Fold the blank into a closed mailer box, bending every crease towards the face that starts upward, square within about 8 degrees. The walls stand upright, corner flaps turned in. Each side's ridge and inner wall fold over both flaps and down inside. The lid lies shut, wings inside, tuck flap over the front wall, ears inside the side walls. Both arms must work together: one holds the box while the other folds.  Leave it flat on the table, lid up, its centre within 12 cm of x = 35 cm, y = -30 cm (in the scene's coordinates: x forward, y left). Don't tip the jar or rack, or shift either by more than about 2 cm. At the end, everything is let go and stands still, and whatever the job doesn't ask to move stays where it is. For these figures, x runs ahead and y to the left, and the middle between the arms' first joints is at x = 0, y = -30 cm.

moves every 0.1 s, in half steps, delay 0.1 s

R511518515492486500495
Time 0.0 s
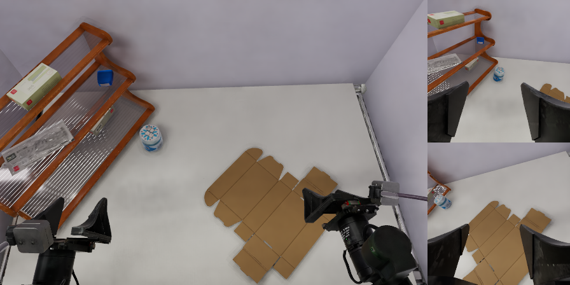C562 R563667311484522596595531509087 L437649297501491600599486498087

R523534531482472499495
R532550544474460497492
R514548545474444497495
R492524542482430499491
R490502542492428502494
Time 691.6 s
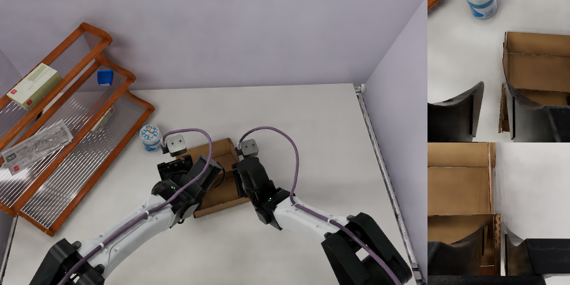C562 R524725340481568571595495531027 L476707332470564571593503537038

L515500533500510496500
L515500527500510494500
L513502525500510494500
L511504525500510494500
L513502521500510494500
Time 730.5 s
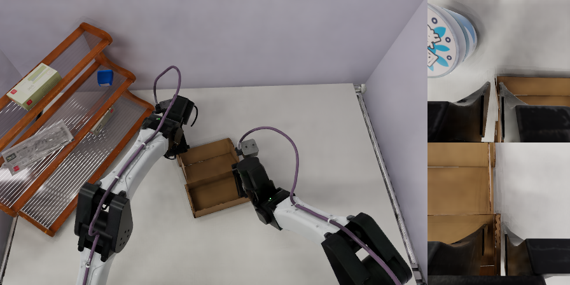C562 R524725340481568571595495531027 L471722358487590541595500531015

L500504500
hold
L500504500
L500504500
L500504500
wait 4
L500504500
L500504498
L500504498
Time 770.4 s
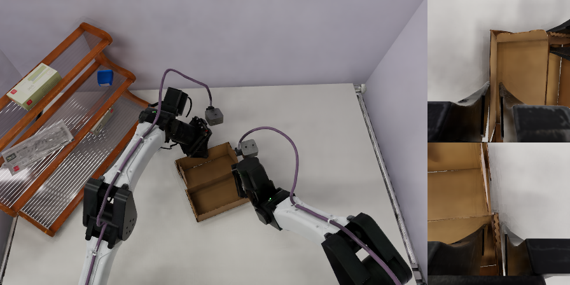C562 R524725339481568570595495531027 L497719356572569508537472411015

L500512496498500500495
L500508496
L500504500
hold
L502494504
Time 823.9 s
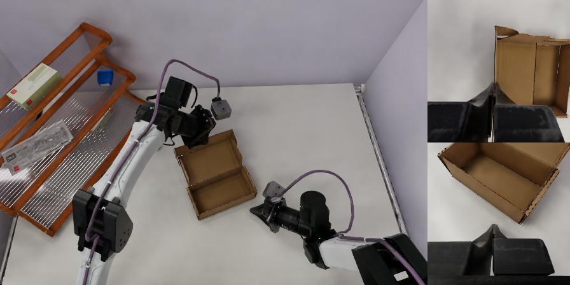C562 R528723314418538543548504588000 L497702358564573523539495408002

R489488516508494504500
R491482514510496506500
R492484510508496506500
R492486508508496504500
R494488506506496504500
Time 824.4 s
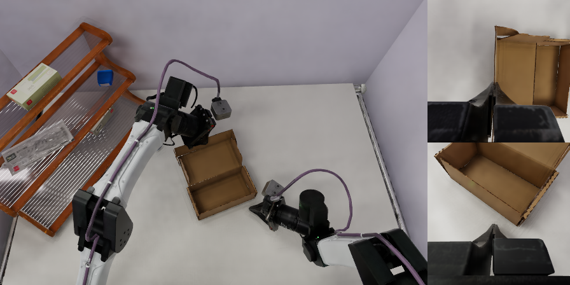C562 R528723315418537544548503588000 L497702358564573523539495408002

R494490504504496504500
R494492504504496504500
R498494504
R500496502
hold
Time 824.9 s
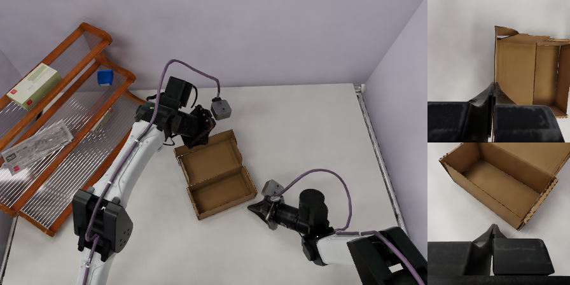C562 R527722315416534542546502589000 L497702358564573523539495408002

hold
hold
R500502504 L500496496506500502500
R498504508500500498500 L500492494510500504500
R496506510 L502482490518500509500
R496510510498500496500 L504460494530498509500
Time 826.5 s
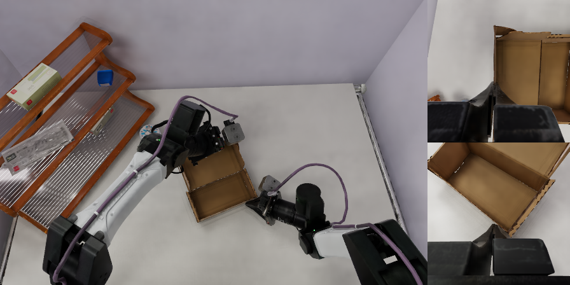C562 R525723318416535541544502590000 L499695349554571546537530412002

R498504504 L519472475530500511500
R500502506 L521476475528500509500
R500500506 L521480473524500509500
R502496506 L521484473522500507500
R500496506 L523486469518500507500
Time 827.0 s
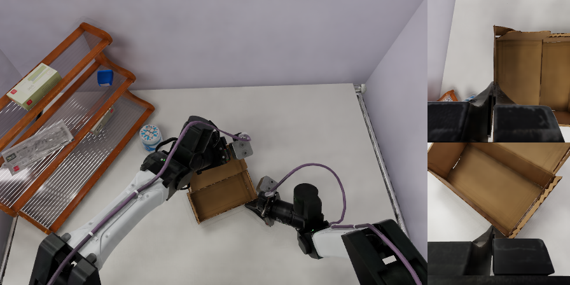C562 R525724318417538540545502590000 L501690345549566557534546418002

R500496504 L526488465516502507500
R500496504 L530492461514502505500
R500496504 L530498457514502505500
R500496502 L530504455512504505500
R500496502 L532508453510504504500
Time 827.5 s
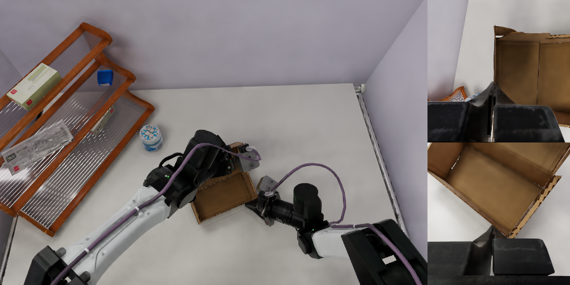C562 R525724318417538541545502589000 L502687341546560566533558425002

R500496502 L528516461504504504500
R500496502 L528522461502504504500
L519518471502500504500
R502504492 L507510482504496502500
R500506492 L505512484504496502500
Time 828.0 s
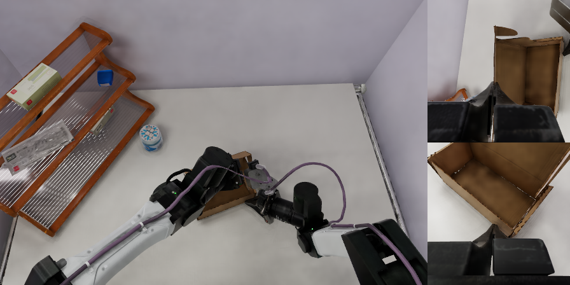C562 R525723320417537542546500589000 L507687334547558567528561426002

R500506492 L505512482504496502500
R500504492 L505512484504496502500
R500506492 L505512484504496504500
R502506492 L505514486504494504500
R502506492 L502512490502494504500
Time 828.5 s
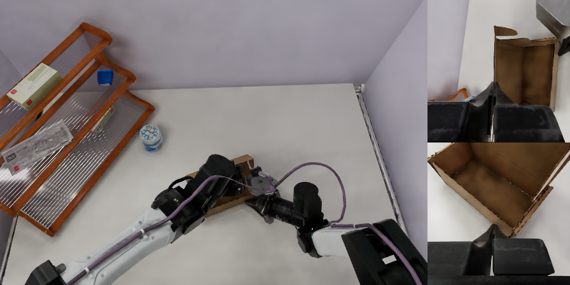C562 R525723320417537542546500589000 L508687331547557568528564428002

R500506492 L500512494502494502500
R500506492 L498512498
R502506492 L496512500500494502500
R502506492 L496512500500494502500
R500506492 L496512500500494502500
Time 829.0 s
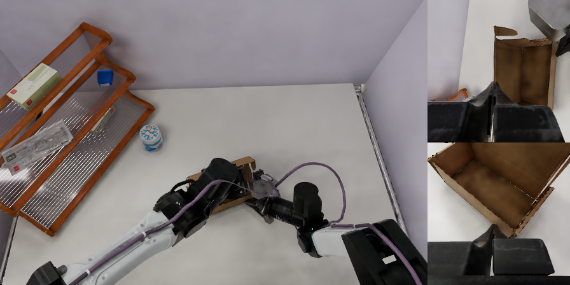C562 R525723320417537542546500589000 L509687330547556568527564428002

R500506492 L494512500
R500504492 L494512500
R500504494 L496512500
L496510500
L496510500
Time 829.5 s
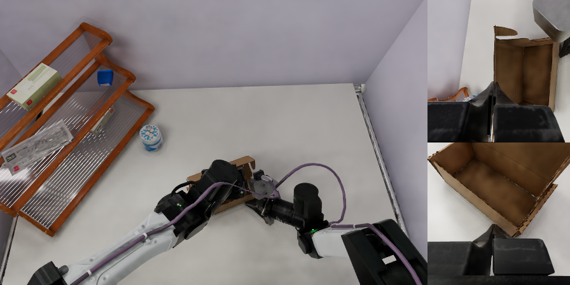C562 R525724319417537542545501589000 L509687331545555570528565430002

L496510500
L496510500
L496510500
L496510500
L496510500
L498510498
L498510498
L498510498
L498508498
L498508498
L498508498
L498508498
L498508498
L498508498
R504498498502510504500 L498502500
R508496494504522506500 L500496498500500500500
R510494498506530508500 L500496498
R508484510510536510500 L500496496
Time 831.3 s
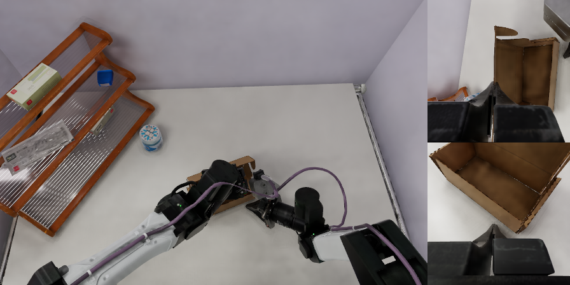C562 R526724316418536544548502588000 L509687331545555570529565430002

R507482522512540511500 L502496494
R509482526512544511500 L502496492
R509482530512536509500 L505496486
R509482530508526506500 L505498484
R509484530508518506500 L507498480
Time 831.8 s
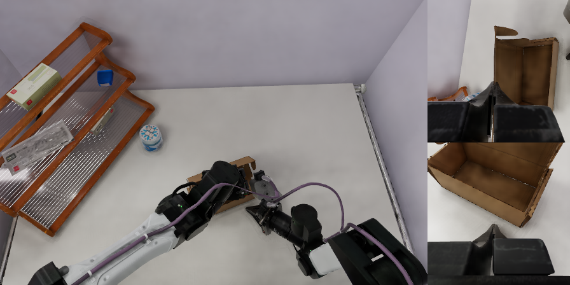C562 R526724316425532558562501579000 L509687330545555570529565430002

R507484524506514504500 L509500476
R505486520506510504500 L509500472
R505488518506508502500 L509502470
R503486516506508502500 L507502476
R503490514504506502500 L507502480
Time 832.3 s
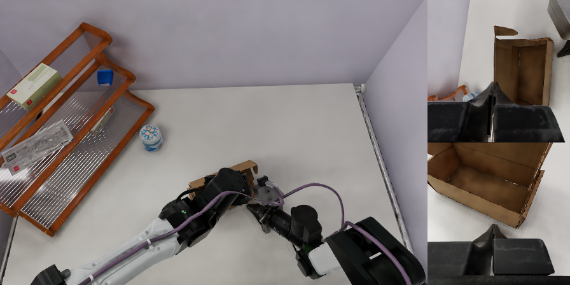C562 R527724317427530561565501576000 L511688327544556571529566430002

R501492512502506502500 L505498482
R500494508 L508482490502502496500
R500496506 L512470497506502492500
R498496504 L514464501510502490500
R496496504 L516460503512502491500
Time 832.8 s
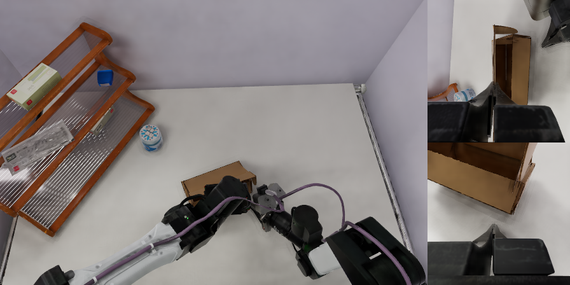C562 R527723318429529564567501574000 L510694322542562567527562426002

R496496502 L516458507512502491500
R496498502 L516452511515502489500
R496498502 L513450515515502489500
R496498502 L513450517515502489500
R498496502 L515448517515502489500
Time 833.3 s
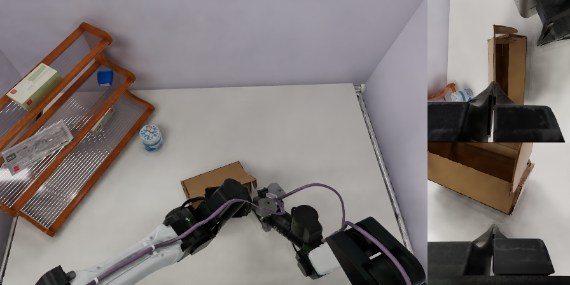C562 R527723319429529564567501574000 L510695321542563566526561425002

R498498502 L515450515515502489500
L515450515515502489500
L513450515515502489500
L511454513512502491500
L508460510510500492500
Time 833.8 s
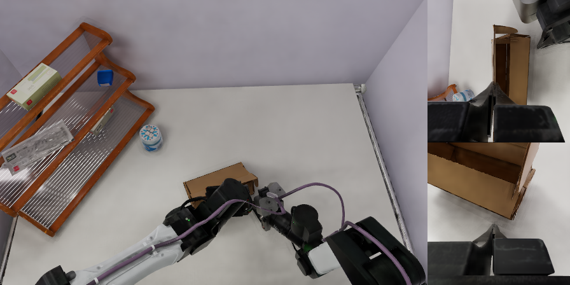C562 R527722319429529564567501574000 L511694321543561567527562426002

L506468506508500494500
L504476506506500496500
L504486504
L502494502
hold
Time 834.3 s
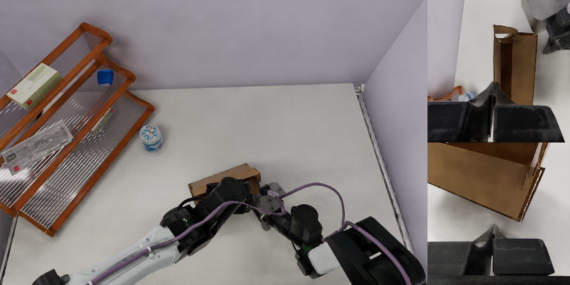C562 R527722319429529564567501574000 L512689323545556569529565429002

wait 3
R510500496500498498500
R518500495
R526498491500496500500
R533498489500494500500
R537498484500492498500
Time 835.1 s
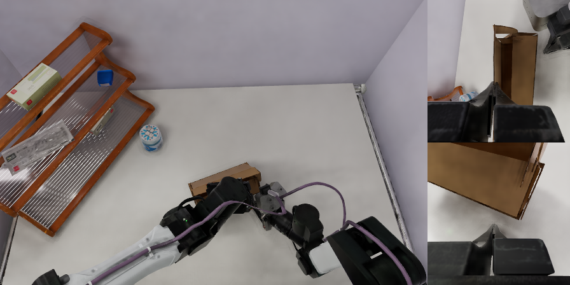C562 R528722320429529564567501574000 L512689323545556569529565429002

R535498476500490498500
R549496470500480498500
R563496471500472498500
R573494471500466500500 L502504496
R568494463498460500500 L502506494504500502500
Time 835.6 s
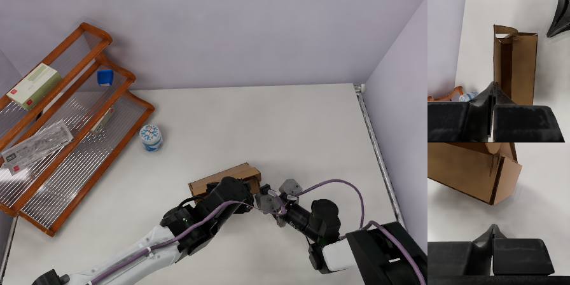C562 R539720321427527563565500576000 L512689323545556569529565429002

R549496486498448502500 L504508490508500504500
R535492514500438504500 L505510488510500504500
R515496515500446506500 L501514488508500504500
R516512507492444508500 L497522488510500506500
R516526495483442511500 L495526488512498509500
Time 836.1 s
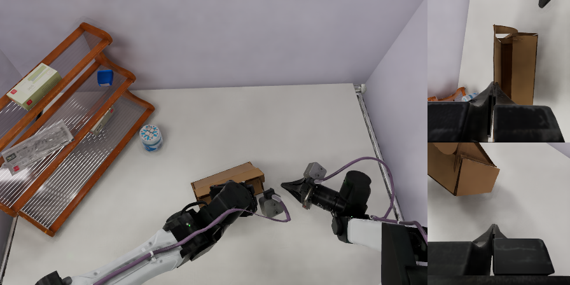C562 R551715330416525548548493588000 L514688322545553572528568432002

R516520495485452511500 L495522488510498508500
R502514498485462511500 L497522486514500509500
R480512491483466513500 L497522486516498509500
R464510496481468513500 L495528484518498511500
R458504506483470513500 L497528482520498511500
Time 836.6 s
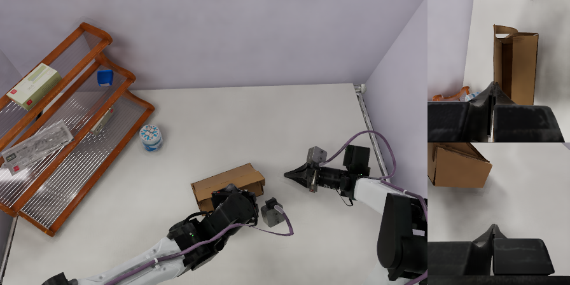C562 R554718340408527528527493596000 L515690319544549575525574437002

R464500494485478513500 L499528484522498511500
R477498475485486515500 L497530486524498511500
R486498461485492515500 L497532488524498511500
R489496467487494515500 L497536488523496513500
R491494474487496513500 L497540488523496513500
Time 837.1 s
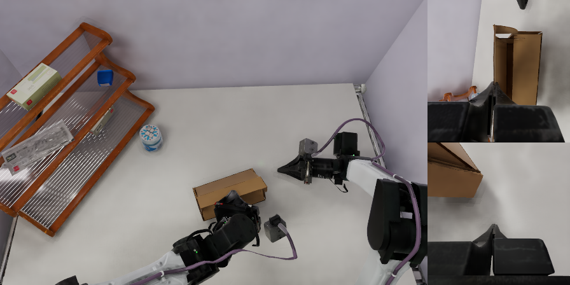C562 R550719343406528518518495598000 L516691316543540581522582448002

R493494476489496514500 L499546488521496515500
R493496480489496512500 L496556490519496517500
R497498484494498510500 L494558490519496519500
R498498492496500506500 L492556492517496517500
R502496498 L490554490517496517500
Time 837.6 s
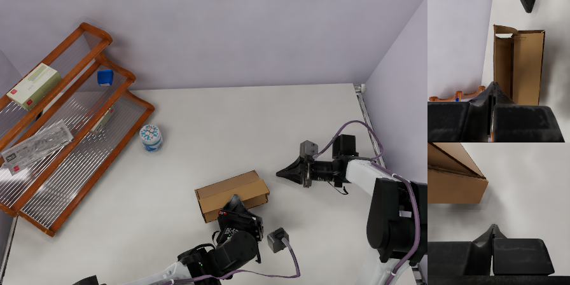C562 R549719340404524515515501599000 L518693314541530586518590460002

L490546494511496513500
L490546494511496513500
L490548492509498512500
L490554492509498514500
L488556489507498516500
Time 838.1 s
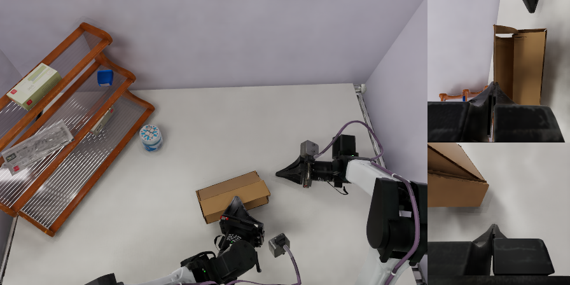C562 R549718340404522514515501599000 L518694313540523589516594469002

L488550491503498514500
L486548493501498512500
L486548493497498512500
L486550493497500512500
L488552493495500514500
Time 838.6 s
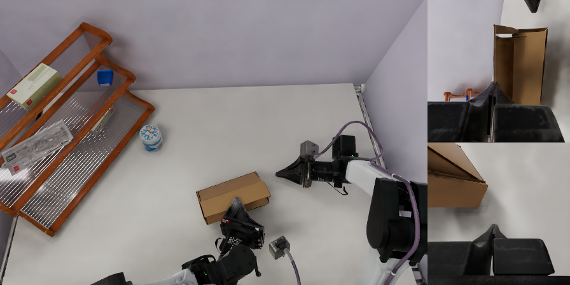C562 R549718340404522515515501599000 L518694313539519590516595473002

L488550493495500512500
L490538496496500510500
L494518498
hold
hold
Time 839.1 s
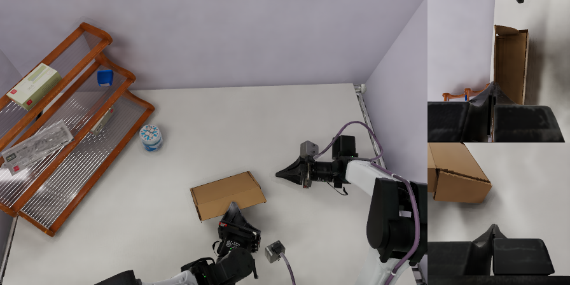C562 R549718339404522515515502599000 L517701311538523590509595472002

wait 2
L502498498
L502500496
L504502492
L507504488
R494488494500500496500 L507508484
R489478487498502492500 L509512482
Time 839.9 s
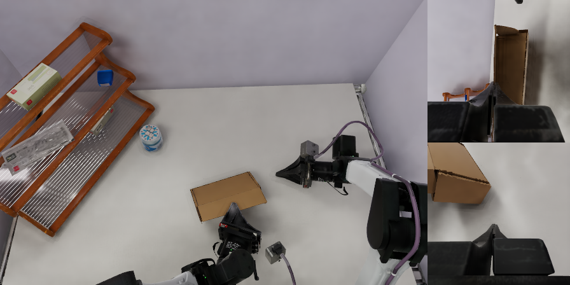C562 R549718339404522515515501599000 L517701311538523590510595472002

R485468483498504490500 L507514480
R481460485499506488500 L507516480
R477462487499504488500 L507516482
R473468485497504488500 L507518482
R467482486494502490500 L505518482
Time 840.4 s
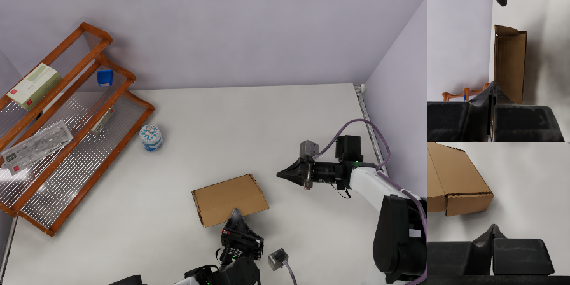C562 R548711336405527518519500598000 L519703307538523590509596472002

R459492484494502490500 L505520480
R451498486494502492500 L505520482
R449500488494502492500 L505522482
R450494492496502492500 L503520484
R452492496500502492500 L503520486
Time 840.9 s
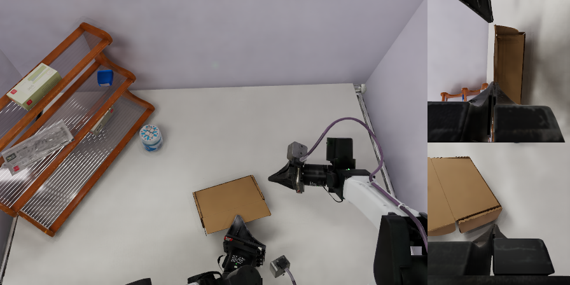C562 R540707332407533517519502598000 L520706304538523589509596472002

R456496496500502494500 L503518488
R460502496 L503518488
R464508498 L501516488
R466510498 L500514490
R466506498 L500512492
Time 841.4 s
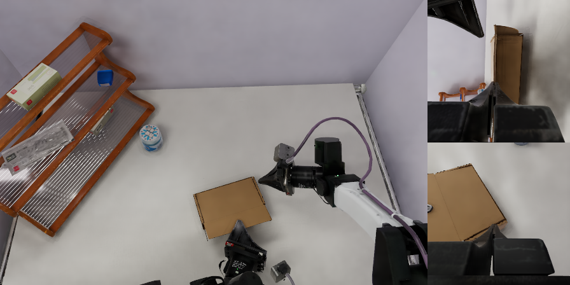C562 R533706329408536517519502598000 L521710302538523589509595472002

R468502501 L500510494
R470500503 L500508494
R474500503 L500506496
R474502503 L498504498
R474502501 L500502498
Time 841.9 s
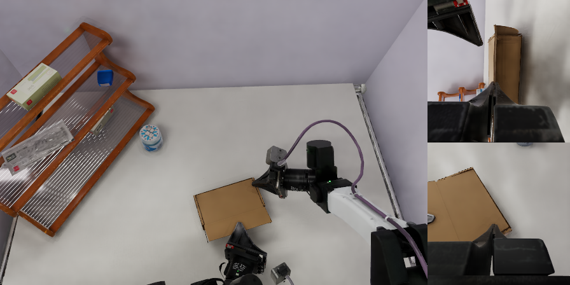C562 R528707328408536517520503598000 L521711301538523590509596472002

R476500503
R482500503
R488500505
R492500508
R492500506
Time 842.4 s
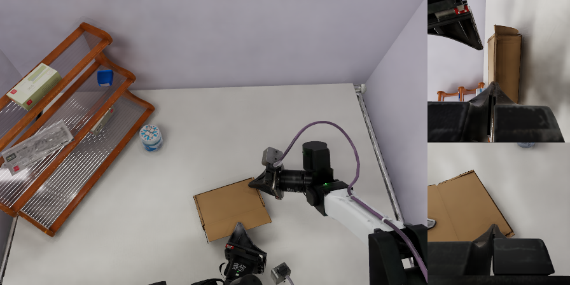C562 R526707327409536518520503598000 L521711301538523590510595472002

R492502506
R492502504
R494502504
R496504502
R500504502
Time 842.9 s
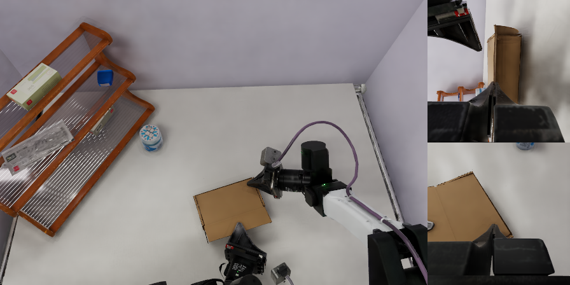C562 R525707328409536518520501598000 L521711300538522590510595472002

R500504500
R500504500
R500504500
R500506500
R500504500
R500504500
R500504500
R500504500
R500504500
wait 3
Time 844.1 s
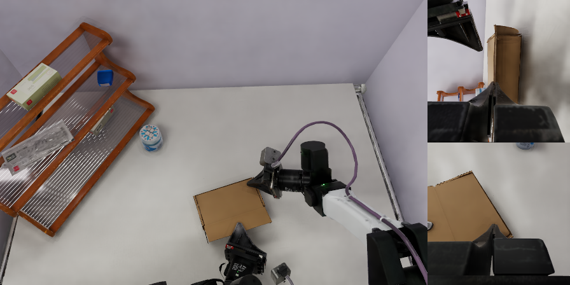C562 R525707328409536518520501598000 L521711300538522590510595472002

hold
R496504496 L500502498
R494510494 L500504498
R492514492 L500504498
R492518490 L500504498
R494518490
R494518490 L500502500
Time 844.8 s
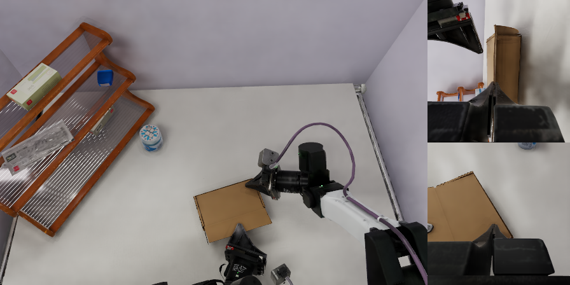C562 R524708327408536517519501598000 L521712300538523590509595472002

R494518492502500500500 L500502500
R496516492
R498512494
R500506496
R500504498
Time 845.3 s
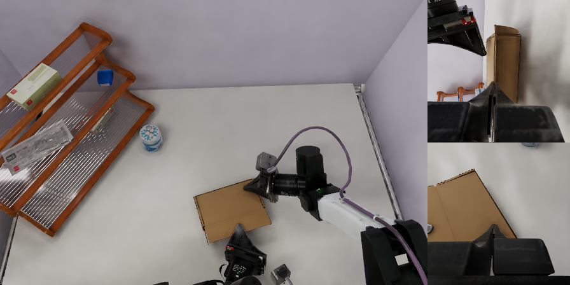C562 R523710326408536517519501598000 L521713300538523590509595472002

R500504496
R500504496
hold
hold
hold
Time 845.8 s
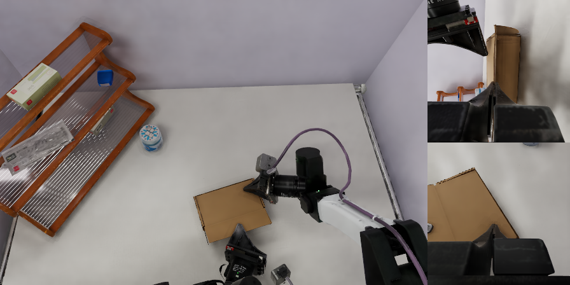C562 R523711325408536518519501598000 L521712300538522590510595472002

hold
R500502500
R500504500
R500506500
R500508500
R500510500
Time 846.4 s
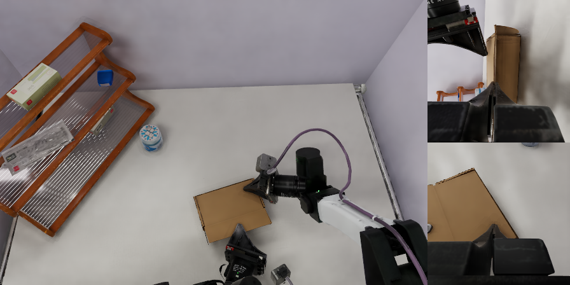C562 R523711325408536518519500598000 L521712300538522590510595472002

R500512500
R500514498
R500514498
R500514498
R500516498
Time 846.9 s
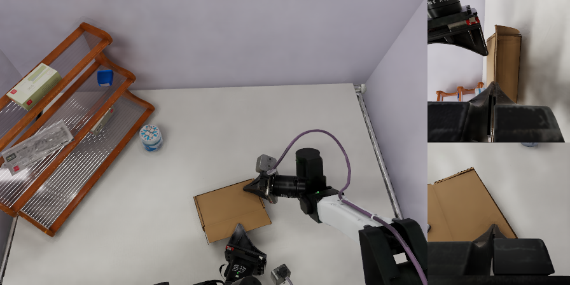C562 R523712326408536518519499598000 L521713300538522590510595472002

R500518496
R502520496
R502520494494500498500
R502520494494500498500
R502520494492500498500
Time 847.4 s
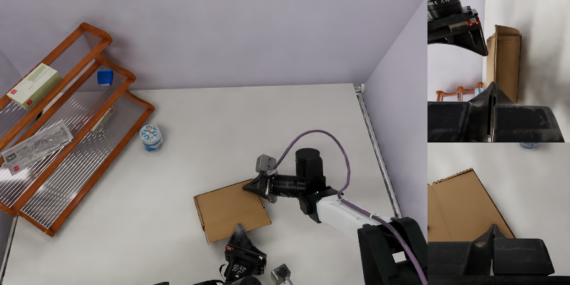C562 R523712326408535519519498598000 L521713300538522590510595472002

R502520494492500498500
R502520494492500498500
R500500500500500500500
hold
hold
